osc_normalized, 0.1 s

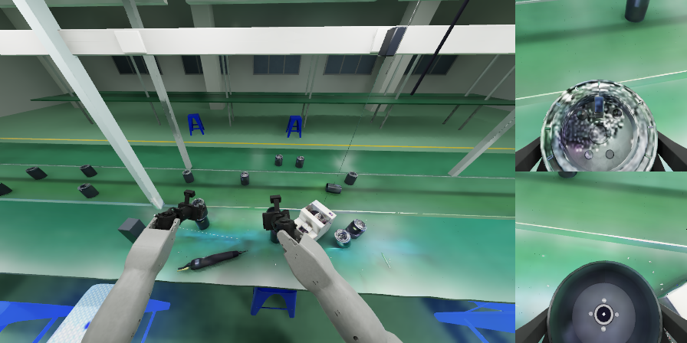R 559 -16 211, 74 8 -66, 12 -99 1, 69. L 640 371 172, 79 -19 -59, -23 -97 1, 69. Base. Camera 156 58 789, 79 0 -62, 0 -100 0

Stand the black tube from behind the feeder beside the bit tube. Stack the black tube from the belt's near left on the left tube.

[0.007, 0.131, -0.056, -0.008, -0.006, -0.022, -0.16, 0.001, 0.007, 0.003, 0.000, 0.000, 0.000, -0.17, 0.000, 0.000, 0.000]
